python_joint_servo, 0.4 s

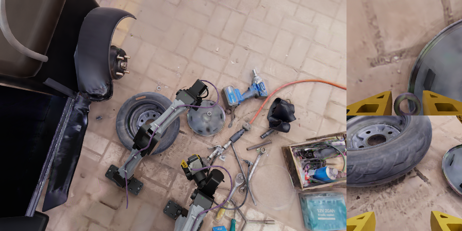R joints -2 60 30 -19 -51 -40, 252 -58 152, 45 75 -48, 85 -52 -2, 42. L joints -12 138 125 -57 0 -4, 536 66 77, 32 -6 -95, -13 -99 2, 21. Camera 197 -24 1295, 17 12 -98, 50 -86 -1
right.servo_j([-0.038, 1.041, 0.521, -0.330, -0.882, -0.702])
right.gripper.move(0.042)
left.servo_j([-0.203, 2.416, 2.175, -1.000, -0.004, -0.070])
left.gripper.move(0.021)

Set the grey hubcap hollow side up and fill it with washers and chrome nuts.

right.gripper.move(0.043)
left.servo_j([-0.332, 2.394, 2.255, -1.035, -0.016, -0.126])
left.gripper.move(0.000)
